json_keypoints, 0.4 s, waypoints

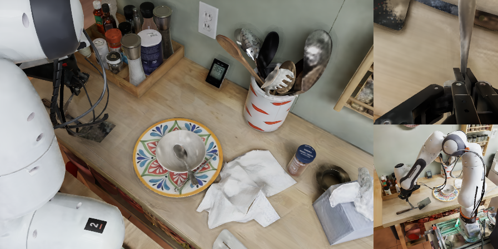R 326 409 63, -1 -1 -100, -36 93 0, 7. Camera 15 -271 821, 46 34 -82, 60 -80 1
{"arm": {"points": [327.3, 409.4, 182.7, 331.2, 395.7, 62.8, 321.3, 421.3, 62.7]}}

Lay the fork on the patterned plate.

{"arm": {"points": [341.8, 262.5, 211.3, 348.4, 235.1, 94.2, 343.0, 254.1, 91.2]}}
